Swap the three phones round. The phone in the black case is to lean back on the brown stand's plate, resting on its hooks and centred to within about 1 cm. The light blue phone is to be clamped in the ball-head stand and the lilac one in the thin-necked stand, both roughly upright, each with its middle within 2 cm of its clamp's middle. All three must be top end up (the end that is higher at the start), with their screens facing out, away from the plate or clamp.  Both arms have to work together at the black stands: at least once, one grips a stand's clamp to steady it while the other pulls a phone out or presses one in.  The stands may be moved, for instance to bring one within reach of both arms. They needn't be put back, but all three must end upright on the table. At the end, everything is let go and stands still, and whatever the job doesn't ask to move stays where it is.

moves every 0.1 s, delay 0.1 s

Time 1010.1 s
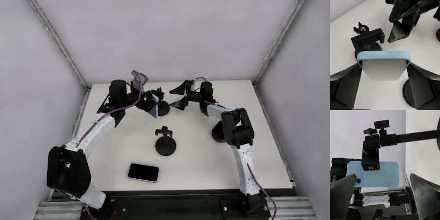C555 R502689401403505526502599488091 L480668384567536565572491432076

R505476519500503504500 L510491504507506499490
R505476518501503504500 L510491504507506499490
R506475515501503504500 L510491503506505498490
R506474512501503504500 L509490501506505498490
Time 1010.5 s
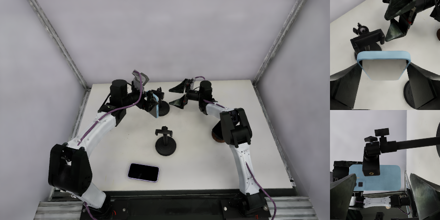C555 R502690404404504526500599487091 L481669385567536565572491431076

R505474510501502503500 L508488501506505498490
R505474510501502503500 L508487501507505498490
R505474509502502503500 L508487501506505498490
R505474509502502503500 L508488501506504498490
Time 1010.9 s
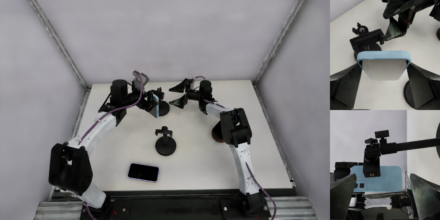C555 R502689405404504527500599486091 L481669385568536564571491430076

R505475509502502503500 L508488501506504498490
R505475509502502503500 L507489500506504498490
R506475509502502503500 L507489500506504498490
R505474509502502503500 L507489500506504498490
R505474509502502503500 L507490500506504499490
R505474509502502503500 L507490500506504499490
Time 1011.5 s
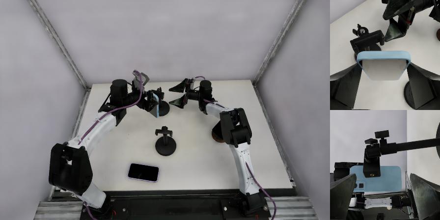C555 R502690405404504527500599486091 L481669385568535565571491430076

R505474509503502503500 L507491500505504499490
R505474509503502503500 L506492499504504499490
R505476508503502503500 L506493499504504499490
R505480506502502503500 L506493499504503499490
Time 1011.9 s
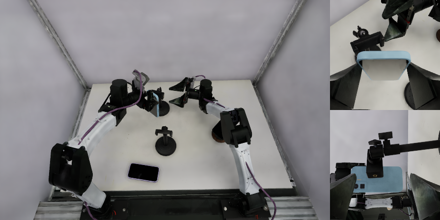C555 R502688406404503528500599487091 L482668385568534564570492430076

R504481505501501503500 L506493500504503499490
R504481505502501503500 L506493500504503499490
R504481505502501503500 L505493500504503499490
R504481505503501502500 L505493500504503499490
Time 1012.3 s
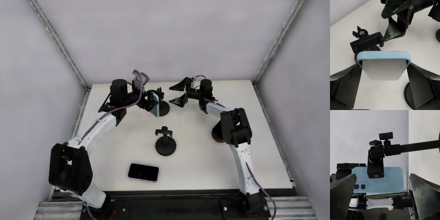C555 R502688406404503528499599486091 L482668385569534564570492429076

R504482505503501502500 L506493500504503499490
R504482504503501502500 L505493500504503499490
R504481505503501502500 L505493499504503499490
R504482505503501502500 L505494499504503499490
R504482505503501502500 L505494499504503499490
R497478502504502503500 L505494499504503499490
R490475499504503503500 L505494499503503499490
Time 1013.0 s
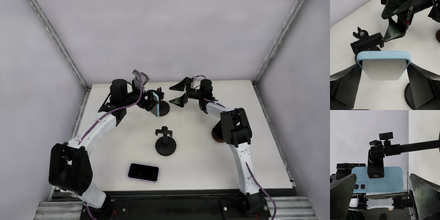C555 R502688406404503528499599486091 L482668386569533565570492429076

R483473497505503503500 L505495499503503499490
R479471495505504503500 L505496499503503500490
R481470493505502503500 L504496499503502500490
R481469493506501503500 L504496499502502500490
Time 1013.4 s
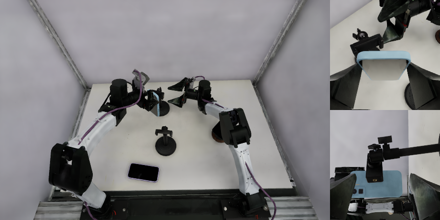C555 R499689406405504531499599485091 L482667386569533564570492429076

R485466496507501504500 L503496499
R491465498507502504500 L503496499
R491466499507502504500 L503496499
R490468498506501504500 L504496499
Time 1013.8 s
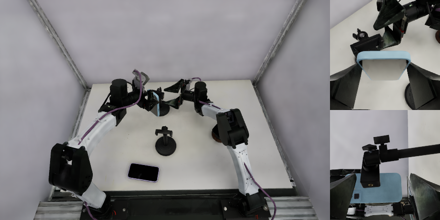C555 R495689405405504532499599486091 L482667386569532564570493429076

R489470497506500504500 L504496499
R488470497506500504500 L503497499
R488471498506500504500 L502497500
R488472499506500504500 L502497500
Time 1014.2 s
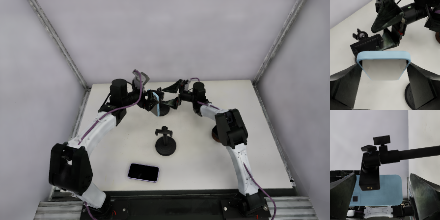C555 R493689405405504532499599486091 L482667386569532564570493429076

R490473500506500504500 L503497500
R492472500506500504500 L503496500
R495473501506500504500 L503497500
R496473502506500504500 L502497500
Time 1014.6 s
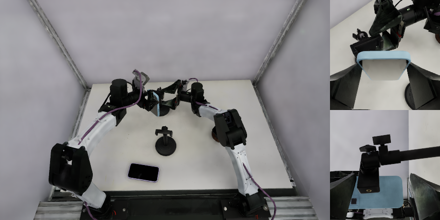C555 R491689404405504532500599486091 L482667386569532564570493429076

R497473502505500504500 L503497500
R497473502506500504500 L502497500
R497474501505500504500 L503497500
R497474501505500504500 L502497500
R497474501505500504500 L503497500
R497474501505500504500 L502497500
R497474501505500504500 L502497500
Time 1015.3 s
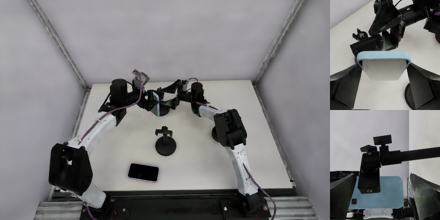C555 R491689404405504532499599486091 L482667386569532564570493429076

R497475501505500503500 L502497500
R497480500504500503500 L503497500
R498485499503500502500 L503497500
R499489499 L502497500
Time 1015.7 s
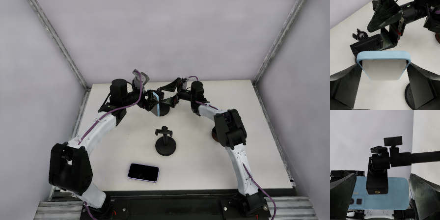C555 R490685405405500532497599489091 L482667385570532564569493428076

R499490499 L502497500
R500491499 L502497500
R500491499 L502497500
R500491499 L502497500
R499491499 L501497501
R500492499 L501497500
R500492499 L501497500
R500492499 L501497500
R500492499 L502497500
R500492499 L501497500
R500492499 L501497500
R497491498502501500500 L501497500
R495490496502502500500 L501497500
R493488495502503501500 L501497500
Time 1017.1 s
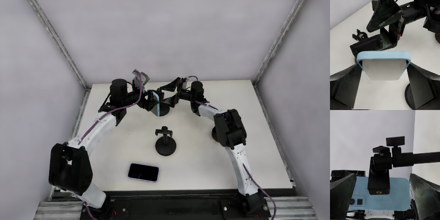C555 R489684405406500533496599490091 L482667385570532564569493428076

R493488493502503501500 L501497500
R496493495501503501500 L501498500
R500498497 L501498500
R502502499 L501498500
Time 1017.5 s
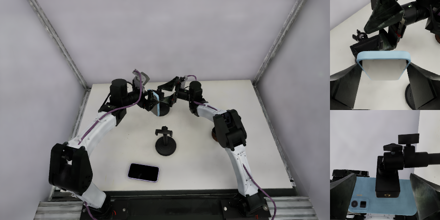C555 R487681403406498534495600493091 L482667386570532564569493428076

R503503499
R503503499499501499460
R503502498499500499460
R503503498499500499460
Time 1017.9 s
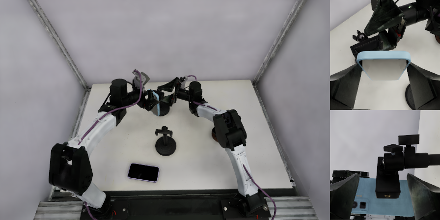C555 R487681403406497535494600492066 L482667386570532564569494428076

R503502498499500499460
R503501498500500499460
R503497498501500500465
R503497498502500500465
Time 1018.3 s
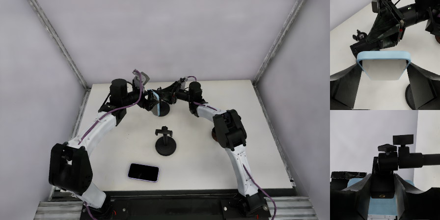C555 R487682403407499536495599490035 L482667386570532564569494428076

R503497498502500500465
R503497498
R503497498
R503497498
R502497498
R502499499
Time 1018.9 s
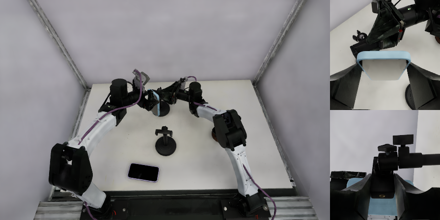C555 R487682403407499536495599491035 L483667386570532564569494428076

R501502499
R501502499
hold
hold
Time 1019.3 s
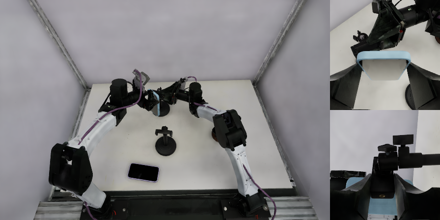C555 R487683403407498535495600492035 L483667386570532564569494428076

hold
hold
L507502507502503501490
L514504514503507502490
